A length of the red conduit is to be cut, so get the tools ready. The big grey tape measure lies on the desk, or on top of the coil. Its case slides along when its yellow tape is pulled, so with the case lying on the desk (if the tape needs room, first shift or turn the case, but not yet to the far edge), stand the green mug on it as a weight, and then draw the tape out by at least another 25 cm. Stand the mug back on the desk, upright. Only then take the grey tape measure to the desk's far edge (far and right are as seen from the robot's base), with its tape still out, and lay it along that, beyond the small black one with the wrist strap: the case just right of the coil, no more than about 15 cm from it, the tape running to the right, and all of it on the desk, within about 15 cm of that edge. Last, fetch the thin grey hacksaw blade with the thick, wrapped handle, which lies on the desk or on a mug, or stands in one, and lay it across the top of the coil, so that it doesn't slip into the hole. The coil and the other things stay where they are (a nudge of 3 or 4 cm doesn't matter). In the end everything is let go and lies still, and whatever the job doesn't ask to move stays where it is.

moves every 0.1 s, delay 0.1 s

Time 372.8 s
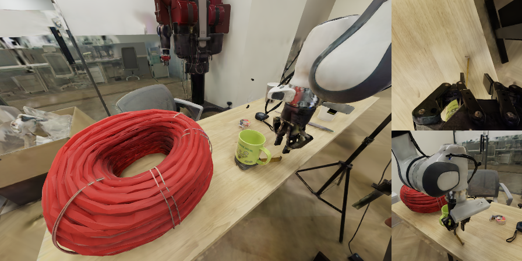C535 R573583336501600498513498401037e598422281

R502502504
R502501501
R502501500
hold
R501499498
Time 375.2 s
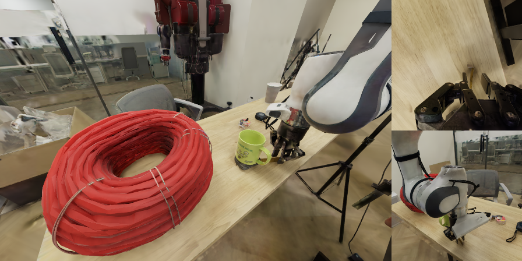C535 R573597336500600500512500401028e594433292

R498505501500502500472
R499503500500501500476
R499502499500501500477
R499500500500500500486
R499499500500500500495
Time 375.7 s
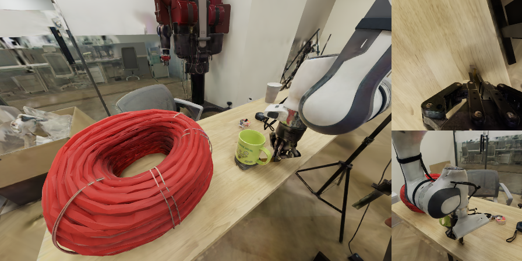C535 R573599336500600500511500401005e593434292

R499499500500500500495
R499499500500500500495
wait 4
R504496502501500497495
R509493504503500494495
R519493508503500493495
R527493511502500494495
R538494514501501497495
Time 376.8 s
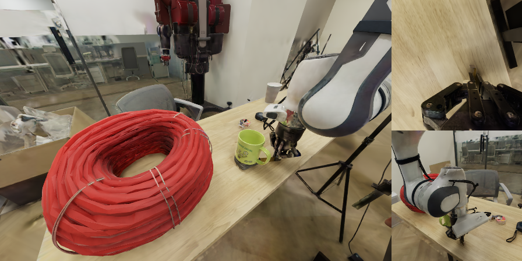C535 R575598338505600503512502401005e590434291

R548495517
R543495515
R546495517
R546496518
R538496515
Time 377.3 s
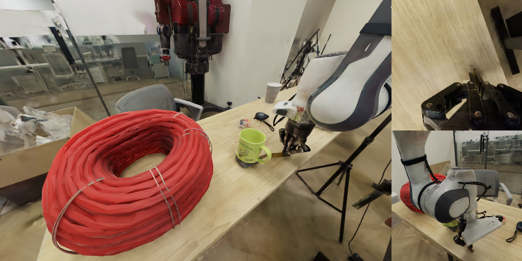C535 R589598343507600503509502400005e595434293

R541496515
R543497516
R536498513499497500495
R540498515499497500495
R542499515498497500495
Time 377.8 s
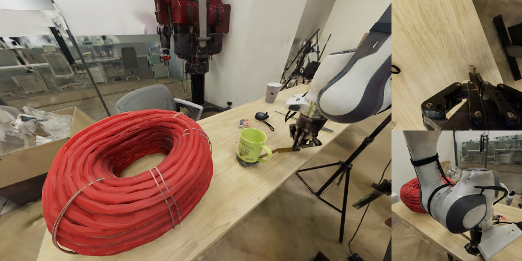C535 R601597349507600504509503400005e602434295

R536500513498497500495
R540501514498498501495
R542502515498498501495
R535502512498498501495
R539502514498497501495
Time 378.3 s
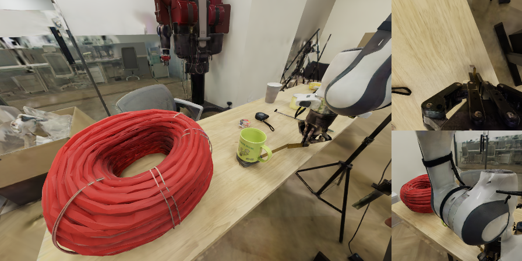C535 R615596355507600504509503400005e610435297

R541502515498497501495
R535503513498497501495
R535503512
R532503511
R530503510
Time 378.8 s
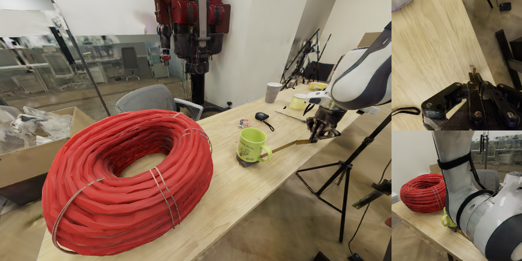C535 R627596360507600504509503400005e618436299

R527503509
R520502506
R516502505
R514502504
R513502504
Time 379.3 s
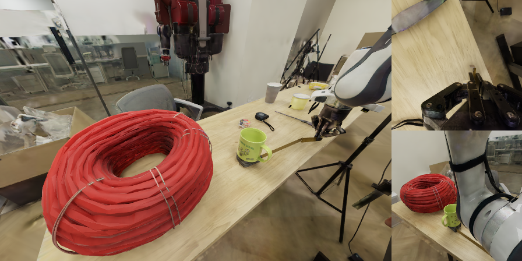C535 R633596363507600504509503400005e622437300

R514502503
R514502503
R514502503
R513502502
R510502501
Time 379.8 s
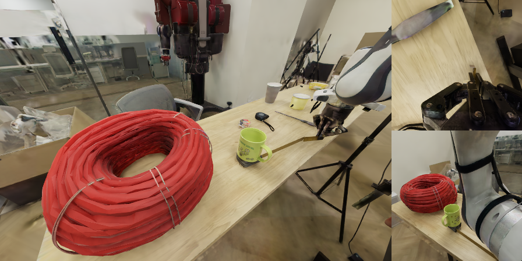C535 R637596364507600504509503400005e623438300

R507502500
R505502499499498501521
R504502499499498501521
R504501499499498501520
R503501498499498501511
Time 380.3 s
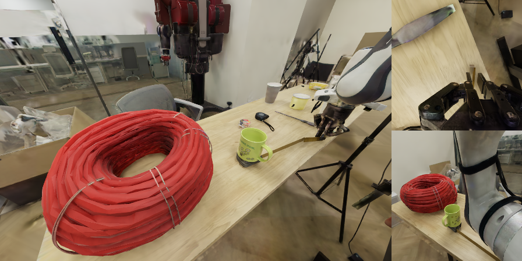C535 R638597365507600503510503401024e625438300

R501501498
R499501498
R498501499
R498500499
hold
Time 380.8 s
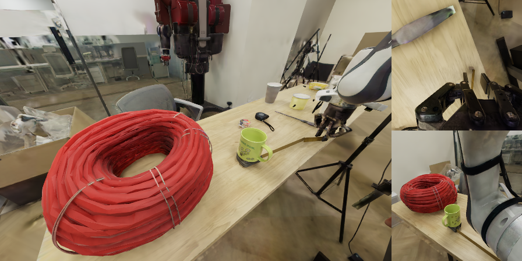C535 R638597365506600503511502401026e626438300

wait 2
R500488499
R500476499
R489465498500500500516
R478455496500500500516
R464458491500500500514
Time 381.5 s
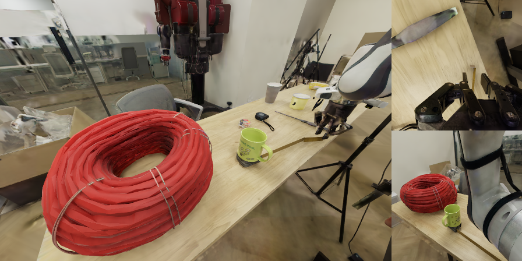C535 R637592366506600503512502401037e625435298

R454464486499501501505
R449472483
R463481484499503501500
R465483485500504501500
R465483485500504501500
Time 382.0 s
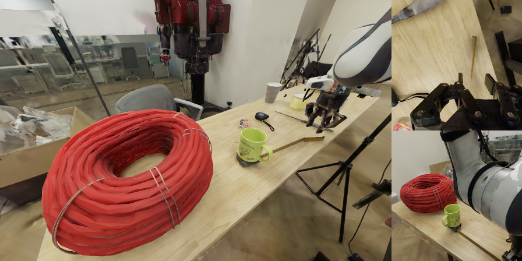C535 R622584364505600502515501401042e619429292

R459481485500504501500
R467483487500504501500
R464481487500504501500
R462481487500505501500
R457479486500505501500
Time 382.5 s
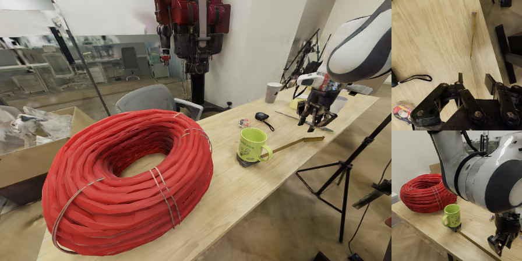C535 R610580362505600502515501401042e615426289

R467483487500504501500
R465482487500504501500
R464482487500504501500
R458481486500505502500
R467484487500505501500
